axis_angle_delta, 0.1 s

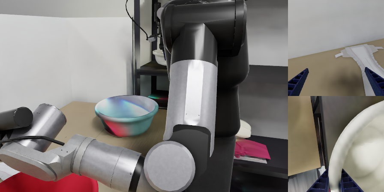R 200 -664 334, 12 -35 -93, -10 -93 34, 19. L 539 324 230, 93 -25 -26, -26 -97 -2, 103. Camera -19 725 520, 24 -93 -29, -97 -25 0

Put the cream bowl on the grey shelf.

right position: -0.8 -2.7 -0.7; rotation: -0.02 0.01 -1.00 1.0; gripper: 0.0
